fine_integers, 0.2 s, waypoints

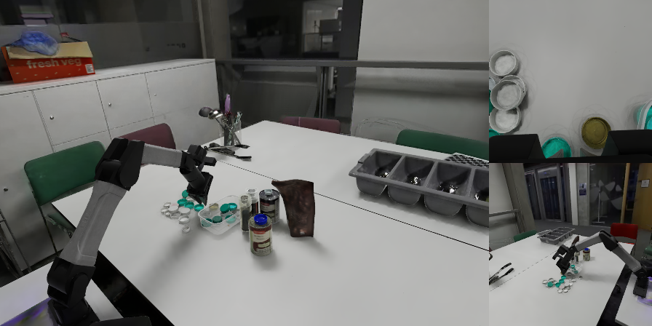R 527 160 35, 51 19 -84, 34 -94 -1, 20. Camera -49 -652 640, 65 64 -41, 68 -73 -6
52733,16040,3476,-28762,-5052,-8409,1962

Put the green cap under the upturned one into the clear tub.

52410,16132,2730,-28848,-5066,-8168,1997
